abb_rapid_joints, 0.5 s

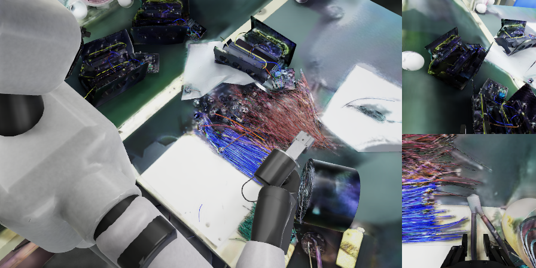R joints 3 46 -20 -107 105 62 -66, 372 -282 25, 24 0 -97, 0 -100 0, 24. L joints 34 36 -45 -103 -25 42 -56, 343 463 145, 70 -33 -63, -26 -94 21, 30. Camera -32 -374 973, 37 33 -87, 67 -74 0
T_ROB_R: MoveAbsJ [3.3,45.8,-20.0,-107.3,105.1,61.7,-65.6], vmax, fine, tool0;
T_ROB_R: g_MoveTo 24.4;
T_ROB_L: MoveAbsJ [33.9,35.7,-45.3,-103.0,-24.6,41.6,-55.9], vmax, fine, tool0;
T_ROB_L: g_MoveTo 29.6;

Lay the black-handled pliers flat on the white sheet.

T_ROB_R: MoveAbsJ [6.2,48.9,-26.4,-105.2,101.8,57.1,-59.3], vmax, fine, tool0;
T_ROB_R: g_MoveTo 0.0;
T_ROB_L: g_MoveTo 29.9;
